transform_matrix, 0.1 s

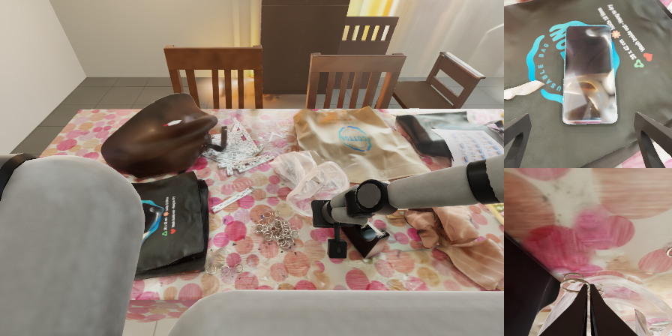R 463 -144 44, 40 -1 -92, 0 100 -1, 2. L 355 426 112, 68 -22 -69, -30 -95 1, 88. Base. Camera 64 61 658, 70 0 -71, 1 -100 0
right matrix: -0.916 0.000 0.401 0.463 -0.003 1.000 -0.006 -0.144 -0.401 -0.006 -0.916 0.044; gripper: 0.002
left matrix: 0.664 -0.300 0.684 0.355 -0.204 -0.954 -0.221 0.426 0.719 0.007 -0.695 0.112; gripper: 0.088
base: 0.000 0.000 0.000

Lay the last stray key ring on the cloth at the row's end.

right matrix: -0.914 0.025 0.404 0.461 0.020 1.000 -0.016 -0.143 -0.404 -0.006 -0.915 0.046; gripper: 0.000
left matrix: 0.664 -0.301 0.684 0.355 -0.205 -0.954 -0.221 0.426 0.719 0.006 -0.695 0.112; gripper: 0.090
